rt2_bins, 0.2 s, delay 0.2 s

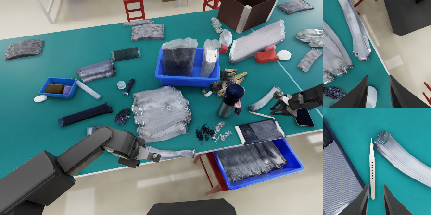R 652 -434 50, 20 42 -89, 91 -42 0, 23. L 445 241 149, 2 -11 -99, -93 36 -6, 32. Base. Camera 261 134 795, 53 0 -85, -7 -100 -4

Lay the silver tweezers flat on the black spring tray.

0 129 129 128 128 127 128 194 128 128 128 128 128 128 173 128 128 128
